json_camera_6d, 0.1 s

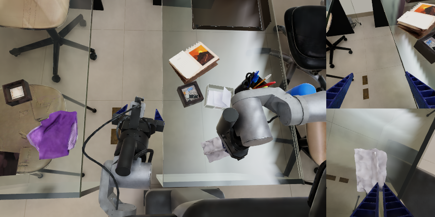R 220 140 769, 12 39 91, 41 82 -40, 9. L -76 1 777, 7 -63 78, 99 16 4, 103. Camera 841, 6 -25 -97
{"right": {"position": [0.220, 0.140, 0.769], "rotation": [0.905, -0.421, 0.061, 0.409, 0.821, -0.399], "gripper": 0.009}, "left": {"position": [-0.076, 0.001, 0.777], "rotation": [0.146, -0.763, -0.630, 0.987, 0.155, 0.040], "gripper": 0.103}}

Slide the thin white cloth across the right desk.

{"right": {"position": [0.222, 0.152, 0.777], "rotation": [0.904, -0.423, 0.063, 0.411, 0.818, -0.402], "gripper": 0.000}, "left": {"position": [-0.076, 0.001, 0.777], "rotation": [0.146, -0.763, -0.630, 0.987, 0.155, 0.040], "gripper": 0.103}}
